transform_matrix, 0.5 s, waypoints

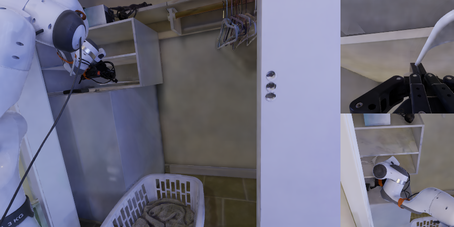R 601 421 861, 73 20 -65, -27 96 0, 5. Camera 63 -589 835, 69 69 -20, 69 -72 -10
matrix: -0.629 -0.268 0.730 0.601 -0.173 0.963 0.204 0.421 -0.758 0.002 -0.652 0.861; gripper: 0.005

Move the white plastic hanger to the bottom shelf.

matrix: -0.610 -0.225 0.760 0.629 -0.142 0.974 0.175 0.437 -0.780 -0.001 -0.626 0.849; gripper: 0.000
